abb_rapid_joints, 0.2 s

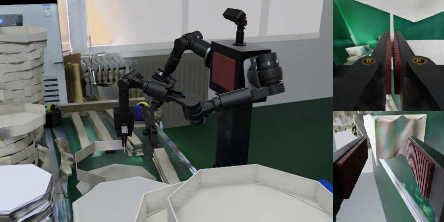R joints -96 66 70 -88 132 45 -24, 361 -58 56, 12 97 -21, -3 -21 -98, 41. L joints 10 88 -49 -40 -70 84 -130, 557 23 134, -6 -35 -94, 98 -19 1, 2. Camera 938 1678 920, -32 -88 -34, -94 34 0
T_ROB_R: MoveAbsJ [-95.5,66.5,70.1,-88.0,132.1,45.4,-23.7], vmax, fine, tool0;
T_ROB_R: g_MoveTo 41.1;
T_ROB_L: MoveAbsJ [9.6,88.1,-49.3,-39.5,-70.1,83.9,-130.2], vmax, fine, tool0;
T_ROB_L: g_MoveTo 1.9;

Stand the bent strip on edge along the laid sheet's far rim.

T_ROB_R: g_MoveTo 42.4;
T_ROB_L: MoveAbsJ [10.3,88.4,-49.0,-39.6,-69.1,82.4,-133.2], vmax, fine, tool0;
T_ROB_L: g_MoveTo 0.0;
